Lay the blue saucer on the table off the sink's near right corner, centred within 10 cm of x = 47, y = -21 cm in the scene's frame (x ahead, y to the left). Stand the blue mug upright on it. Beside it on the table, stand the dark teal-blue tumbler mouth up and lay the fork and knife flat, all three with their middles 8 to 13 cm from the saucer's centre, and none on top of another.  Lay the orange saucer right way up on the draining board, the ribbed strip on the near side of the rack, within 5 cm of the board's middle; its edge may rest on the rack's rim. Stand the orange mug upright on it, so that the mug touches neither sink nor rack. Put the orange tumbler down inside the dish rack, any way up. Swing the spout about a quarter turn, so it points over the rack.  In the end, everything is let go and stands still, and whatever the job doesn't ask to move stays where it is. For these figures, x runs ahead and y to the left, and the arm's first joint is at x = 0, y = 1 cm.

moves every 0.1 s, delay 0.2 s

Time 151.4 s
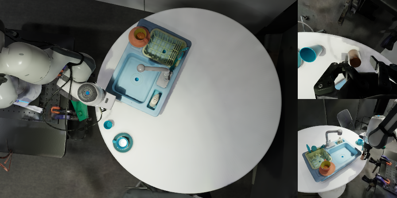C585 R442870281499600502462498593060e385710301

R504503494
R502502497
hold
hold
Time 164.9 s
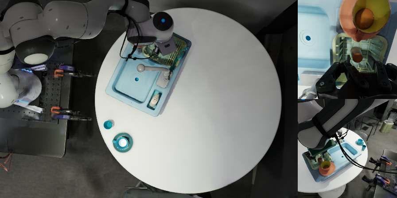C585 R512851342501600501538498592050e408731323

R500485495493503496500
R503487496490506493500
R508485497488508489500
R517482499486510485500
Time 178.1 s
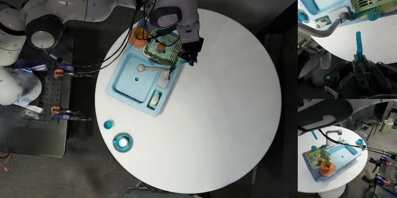C585 R545818310520581445568529567014e414746335

R495505463508490508490
R498503470507492506490
R496503468507492505490
R495504467507491506490
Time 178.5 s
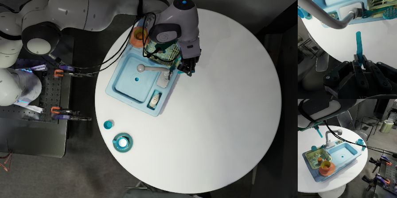C585 R542820300516585450560531573014e413742330

R492507462508490507490
R496504470507493505490
R495505468507493505490
R493506467506492505490
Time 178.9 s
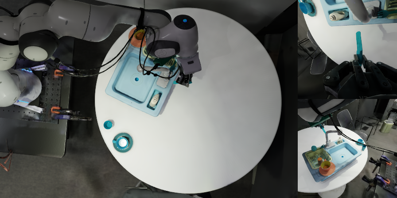C585 R539823290512589456552532579014e414738325

R491508462507491506490
R495506469506493504490
R494506468506493504490
R493507466506492504490
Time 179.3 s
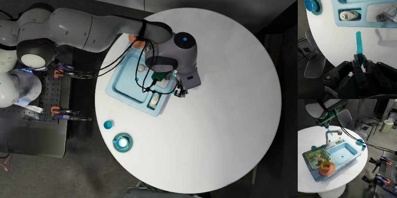C585 R535826280508592461544532584014e414736319

R490509462506492505490
R494506469505494503490
R493507468505494503490
R491508467506493504490
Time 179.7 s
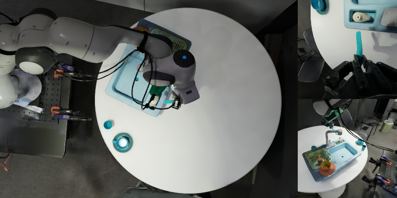C585 R530830270503594466536531588014e415734314

R488511463506492505490
R492507469505494503490
R491508467505494503490
R490509467505493504490
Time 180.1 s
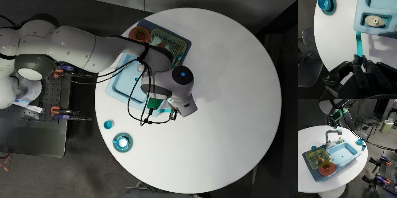C585 R525834260499595470528529592014e415734310

R487512463506492505490
R491509469505494503490
R490510467505494504490
R488511466505494504490
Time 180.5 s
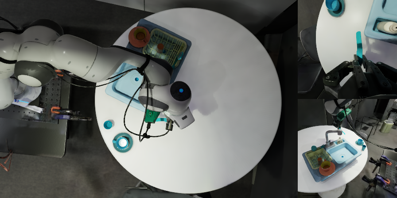C585 R520838252495597475520526595014e416734305

R485514462505493506490
R489511469504495504490
R488513467504495505490
R487516466504494506490
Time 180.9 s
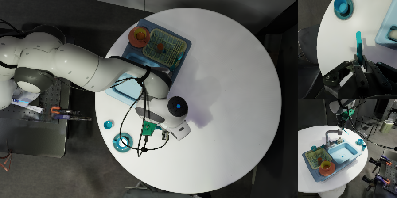C585 R514842243491597478512522597014e417734301

R484519462505493507490
R490516467504495505490
R489518465504495506490
R488519465504494506490
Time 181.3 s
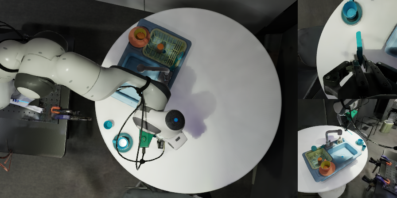C585 R508846235486597482504518598014e418735296

R486522461504493507490
R492517467503495505490
R491519466504495506490
R491521465504494507490
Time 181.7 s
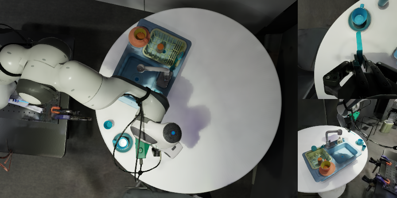C585 R501852228480597485496514599014e419737292

R488524461505493508490
R495519466503495506490
R494523466504494507490
R494524468504493508490
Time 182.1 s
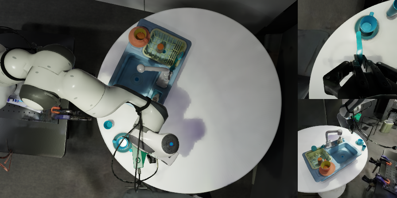C585 R494858221473596488488509599014e421741287

R497522471504493507490
R499523473503494506490
R502522475503494506490
R505522479502496505490
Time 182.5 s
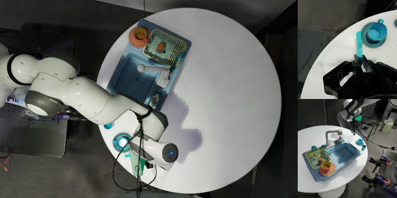C585 R489864216467594491481502598014e424746283

R507521482500497503490
R509519483
R509517485
R509513485
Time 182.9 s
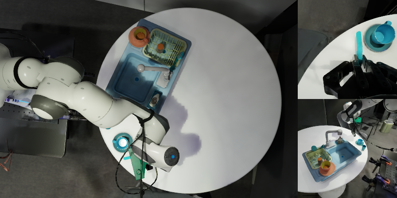C585 R488870215463593492477499597014e426751281

R510511484
R510511484
R510512484
R510514484
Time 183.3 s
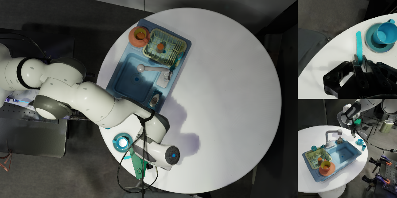C585 R488873215462592492476499597014e427753281

R511512484
R512509484
R512507484
R512505484
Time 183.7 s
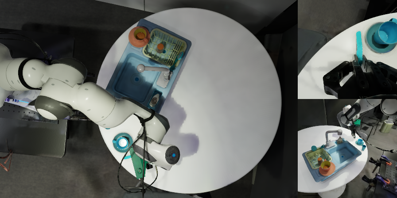C585 R488875215462592492476499597014e428754281

R511505484
R511505485
R510505486
R509503490
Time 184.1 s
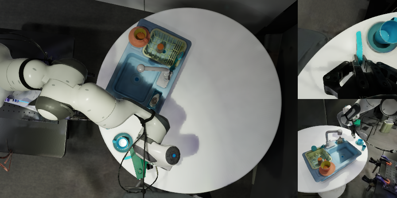C585 R488875213462592492476499597014e428755280

R508501495
R506500500
R503499502
R501499503
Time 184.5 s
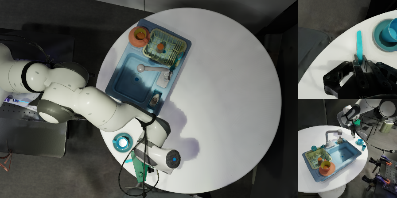C585 R490876210464593491477500597014e428757278

R499499502
R498499501
R498499501
R498499501
R498499501
R498499501
R498499501
R498499501
R498499501
R498499501
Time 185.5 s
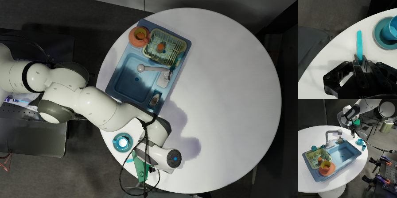C585 R491876210464593491477500597014e428758278

R498499501
R497499501
R497499501
R497499501501500501519
R497499501501500501519
R498498500500500501519
R499498500500500500512
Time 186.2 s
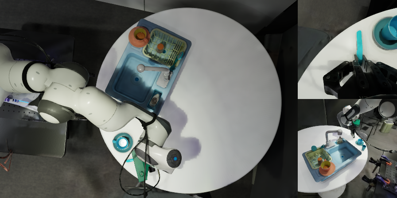C585 R491876211464593491477500597021e428758278

R500498499
hold
hold
hold
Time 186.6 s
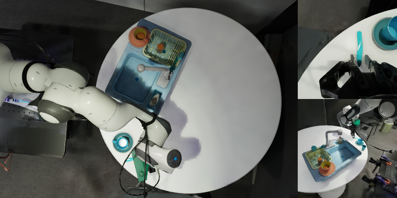C585 R490876211463593491477500597033e428758278

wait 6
R500492500
R499484500
R500474501500501500500
R500468502500502500500
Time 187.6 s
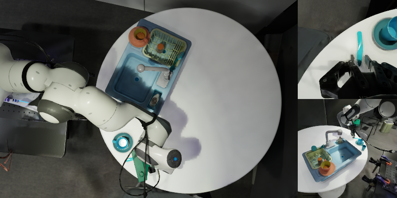C585 R491875210464593491477500597033e428757278

R501471505499505499500
R501476506498507498500
R505480512496512496500
R508480518495516495500
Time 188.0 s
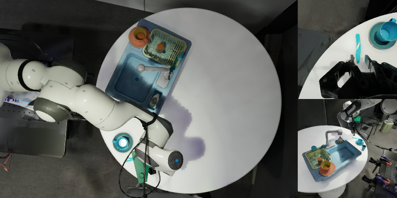C585 R492866211464593492480501598033e427753280

R515476527494520494500
R520472534493523493500
R524469541493525493500
R525468545493525493500
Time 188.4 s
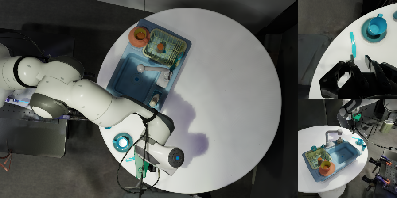C585 R496859217469595493498507600033e425748284

R524471543493524493500
R522474540494522494500
R518479534494520495500
R517481532495519495500
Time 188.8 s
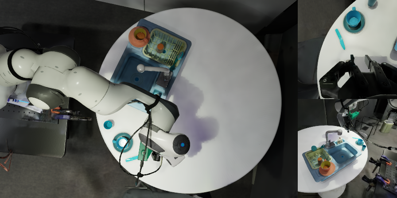C585 R505849231475596493522512597033e424744290

R517482532494519495500
R517482532495518495500
R518482534495518495500
R518481536495518495500
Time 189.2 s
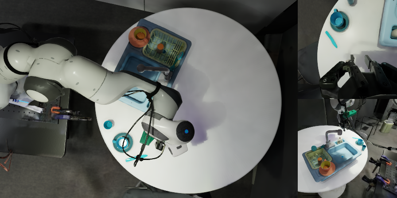C585 R511843242479597493540515590033e422741296

R518482535494518495500
R519482536494518495500
R520482537494518495500
R520482536495518495500
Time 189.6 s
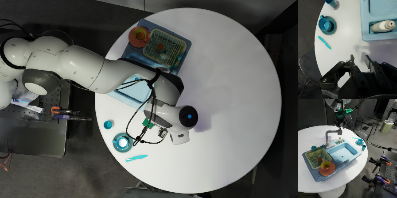C585 R517838253483598491556517581033e421739301

R521482536494518495500
R522482536494518495500
R522483535494518495500
R522484537494518495500
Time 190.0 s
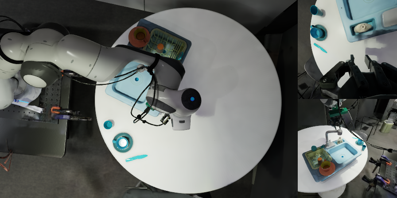C585 R522832265487599490570517569033e419738307

R522485538494518495500
R521486536494518495500
R521488537493518495500
R521490538492519495500
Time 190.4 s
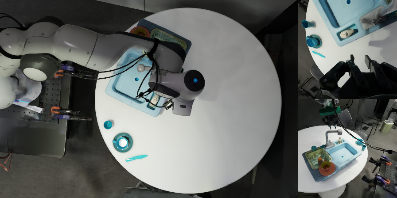C585 R527827278490599488582515555033e418738312

R520492535492517496500
R519495536492518495500
R519496537492519495500
R517498533492517495500
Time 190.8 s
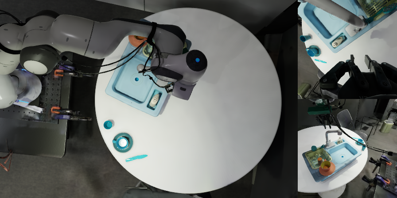C585 R530822290493599485591512539033e417739317

R515500535492518495500
R513501538491520494500
R511503530492517495500
R507507532491518495500
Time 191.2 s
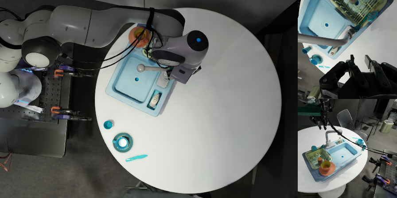C585 R532820302495598481598509520033e416741323

R503511533491521494500
R497518531490524493500
R492523529490525492500
R494521518492518494500
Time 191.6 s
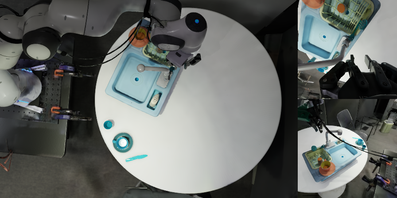C585 R532821313496597476600504499033e415743329

R493524509493516494500
R495525501494515494500
R495526497494515493500
R498521498495510495500
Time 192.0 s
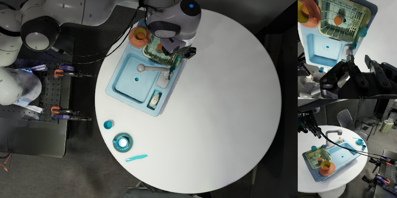C585 R528827319495595470598499481033e412744335

R500519498495509495500
R502517498496508495500
R503517497496507495500
R504517497496506495500
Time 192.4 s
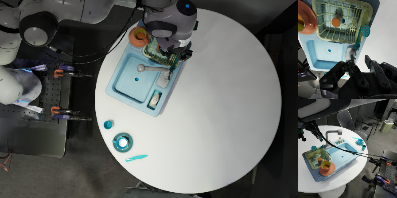C585 R525831318495594468595495470033e411745338

R504515497497505496500
R505515498497505496500
R505515498497505496500
R506514497496505496500
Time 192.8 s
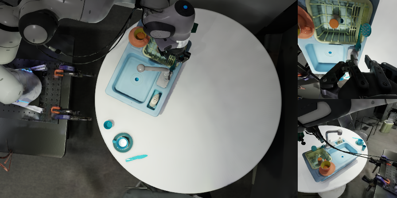C585 R524834317494594466593493464033e410745339

R506512498497503497500
R507510499497501497500
R508508500498500497500
R508507500498500497500
